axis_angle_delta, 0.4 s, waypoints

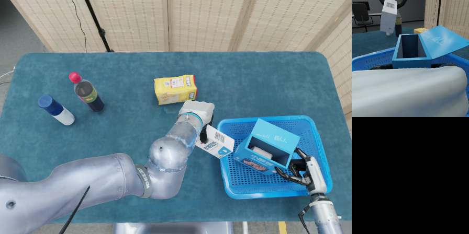R 361 -340 140, 47 88 -9, 88 -47 -3, 51, tips -14 90 121, -28 133 141, -30 78 90, -45 81 82, -56 79 62. L 415 -97 238, -36 -47 -81, 93 -25 -27, 37, tips 9 91 118, 28 125 140, 27 77 85, 41 83 72, 57 79 64. Camera 229 -7 838, 36 0 -93, 2 -100 1

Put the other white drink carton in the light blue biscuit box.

right rotation: -0.25 -0.83 -0.51 0.1; gripper: 0.3; thumb: 0.0 0.0 0.0; index: 0.0 0.0 0.0
left position: -0.9 -15.2 0.3; rotation: -0.95 0.12 -0.30 21.2; gripper: 0.0; thumb: 0.0 0.0 0.1
